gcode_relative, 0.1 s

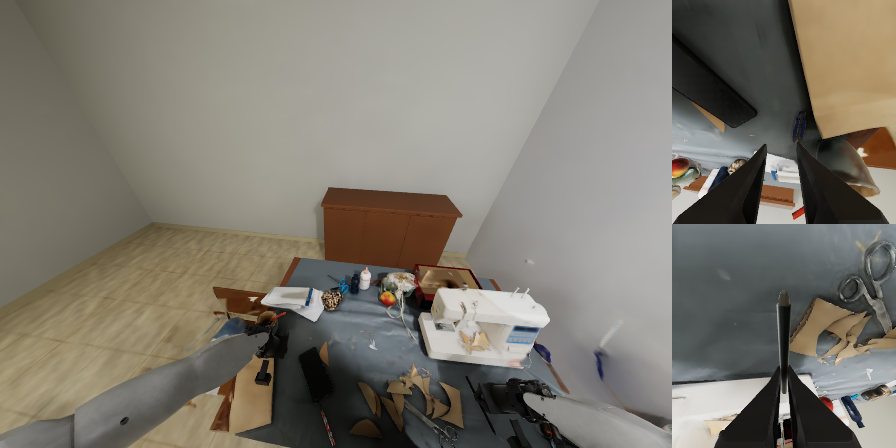R 353 -417 77, 26 15 -95, -4 99 14, 8. L 486 257 83, 26 -15 -96, 13 98 -12, 35. Base. Camera 152 57 882, 83 -1 -55, 0 -100 1

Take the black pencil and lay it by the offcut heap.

T1 G91 G1 X-1.4 Y-15.1 Z-9.4 A-2.5 B0.0 C-0.1 S2.4
T2 G91 G1 X7.7 Y5.7 Z-9.4 A1.7 B-0.4 C-0.1 S36.0
